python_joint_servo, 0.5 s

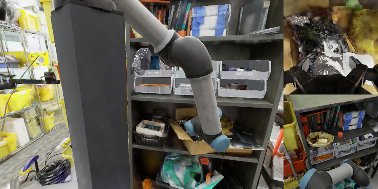R joints -212 37 31 -185 -52 -57, 711 -101 -587, 62 34 -70, 55 -83 8, 85. Camera -192 -392 -101, 69 67 -28, 70 -71 0
arm.servo_j([-3.691, 0.650, 0.543, -3.227, -0.902, -1.003])
arm.gripper.move(0.085)

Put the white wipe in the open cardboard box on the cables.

arm.servo_j([-3.860, 0.388, 1.116, -3.457, -0.757, -1.172])
